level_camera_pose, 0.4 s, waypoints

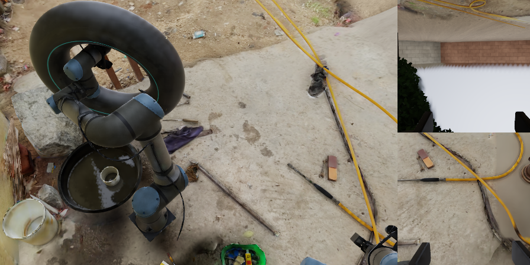R 541 966 201, 36 87 34, 70 -1 -72, 88. L -354 848 1119, 46 5 88, -89 0 47, 88. Camera 1523, 0 83 56, 100 0 0
R635742300536587534570499428088 L412712530546505588411500547088

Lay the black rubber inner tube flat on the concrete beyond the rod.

L418714528548504587412500548088
